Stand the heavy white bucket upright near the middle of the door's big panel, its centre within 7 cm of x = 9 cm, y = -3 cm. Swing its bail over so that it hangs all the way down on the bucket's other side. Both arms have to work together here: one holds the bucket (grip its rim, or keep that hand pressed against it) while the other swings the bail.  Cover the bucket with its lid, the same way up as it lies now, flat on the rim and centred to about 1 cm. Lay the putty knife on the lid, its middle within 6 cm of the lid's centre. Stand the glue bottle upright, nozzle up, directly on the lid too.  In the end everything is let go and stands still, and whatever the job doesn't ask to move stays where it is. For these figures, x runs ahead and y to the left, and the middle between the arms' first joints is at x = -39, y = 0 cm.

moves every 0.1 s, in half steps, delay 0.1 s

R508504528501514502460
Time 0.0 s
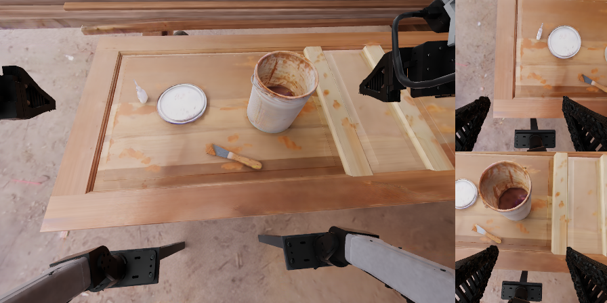C567 R574561306496587550599499510094 L419564294496588547600500509094

R513506554501526502460
R507528607497536504465
R497540649497542504485
R480554671501542502492
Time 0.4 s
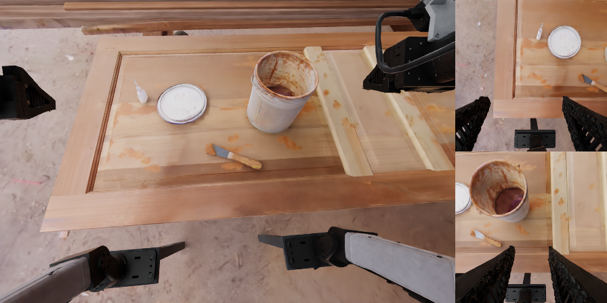C567 R574567317500590544600500500041 L419564294496588547600500509094

R471562676504540500500
R468564646506532499500
R473562620508526498500
R489548574508520498500
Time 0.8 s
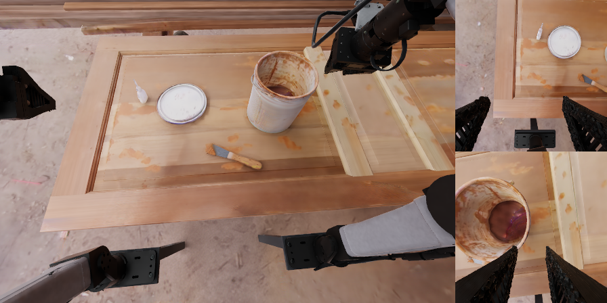C567 R568583339505593537599500488041 L419564294496588547600500509094

R498534544507516496500
R504514525507512496500
R503512514504508498500
R501508511504506498500
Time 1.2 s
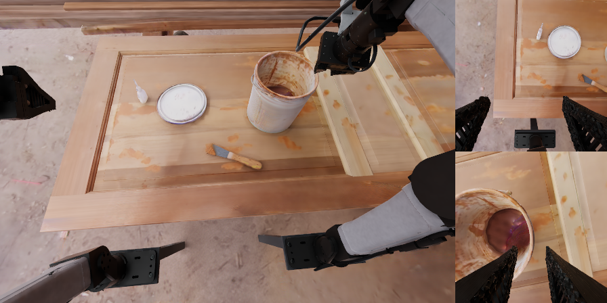C567 R567586344507592539599499483041 L419564294496588547600500509094

R502508508
R501508506
R501504506
R500504504
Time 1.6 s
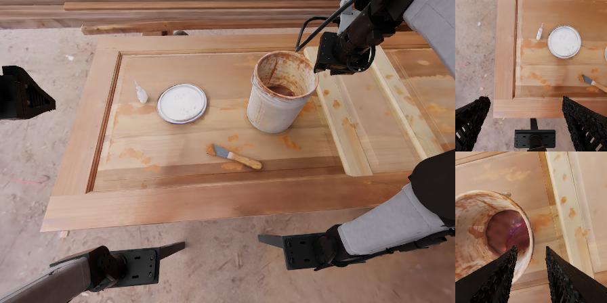C567 R567587344508591540598499482041 L419564294496588547600500509094

R499504503
R501504502
hold
hold
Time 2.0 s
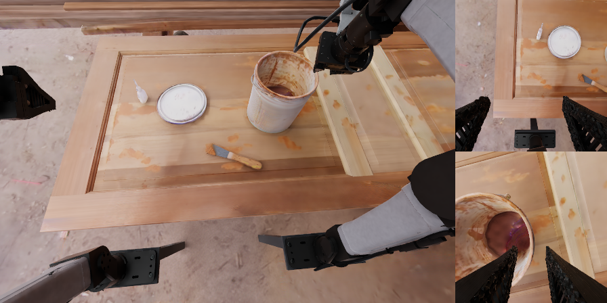C567 R567587345509591541598499481041 L419564294496588547600500509094

hold
R499518514502500499500
R496532527504500500500
R497548529
R497552529
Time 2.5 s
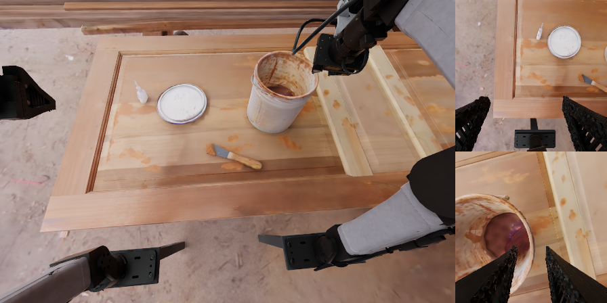C567 R567590346509591541598499481041 L419564294496588547600500509094

R500550525
R500546522503500501500
R502542517
R502540512500500500500
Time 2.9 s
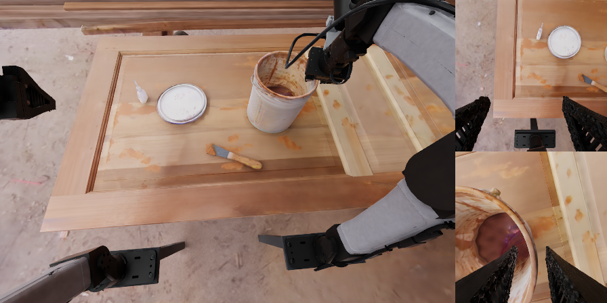C567 R567599348509591540598498481041 L419564294496588547600500509094

R502526508
R504510507
R503500505
R502498504
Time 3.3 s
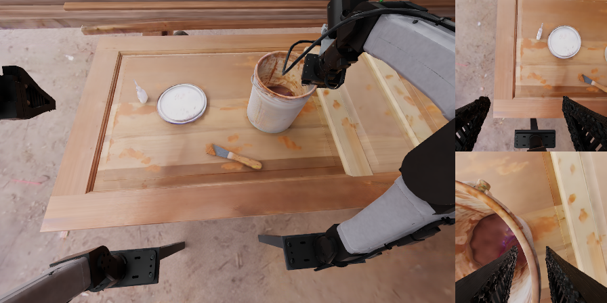C567 R567604349509591540598498481041 L419564294496588547600500509094

R503500501501500502460
R503500501500500500460
R502500499498500501483
R497498499498498505493
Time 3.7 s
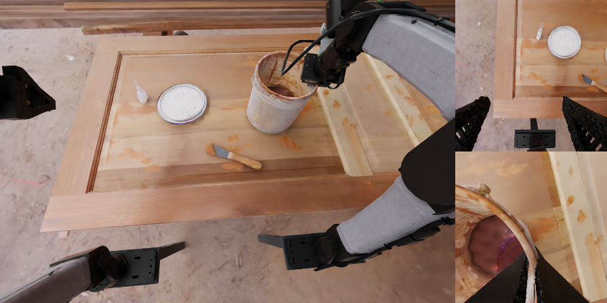C567 R567603350511591540598496481008 L419564294496588547600500509094

R497500499498498505493
R497500499498498505493
R499490489494498505493
R499480480489498506493
R500454487494498505493
R498430492497498506493
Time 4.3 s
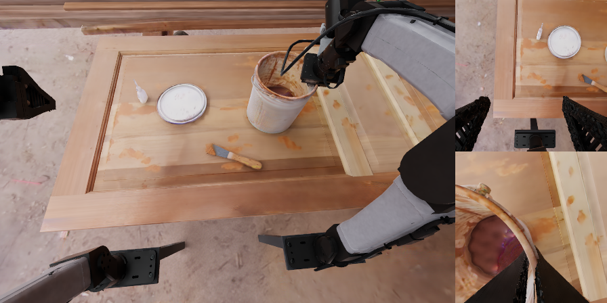C567 R567603350511591539598496482008 L419564294496588547600500509094

R498418496501500506493
R499410498506500508493
R500412496511502508494
R500414496513502507494
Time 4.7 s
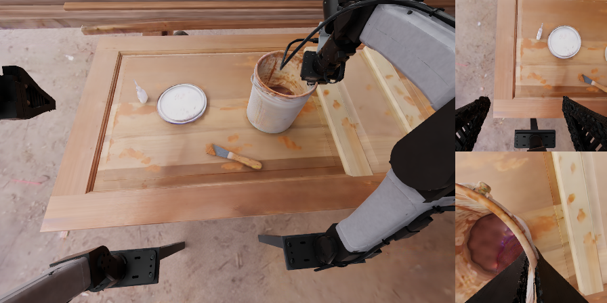C567 R567603350512593534598494482007 L419564294496588547600500509094

R499414498515502508494
R499414503515502508494
R499414503515502508494
R499414503517502507494
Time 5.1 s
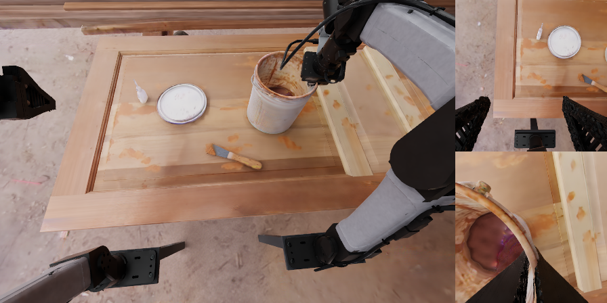C567 R567603349513594532598493482007 L419564294496588547600500509094

R499416507518500509494
R493420517523500510494
R488424524525500509494
R482430534530498509494
